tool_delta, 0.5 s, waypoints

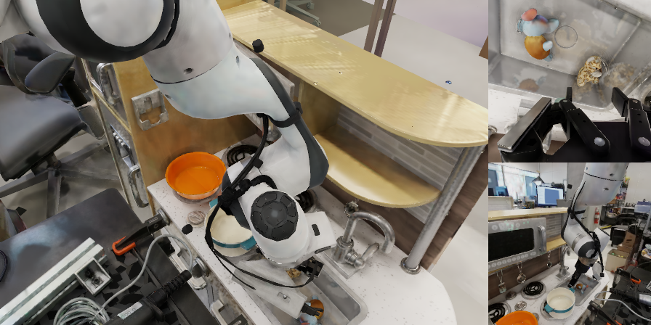R 106 742 459, 19 92 34, -85 -3 53, 57. Camera 777, 0 69 72, 100 0 0

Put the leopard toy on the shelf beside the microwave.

R511506580488492491501
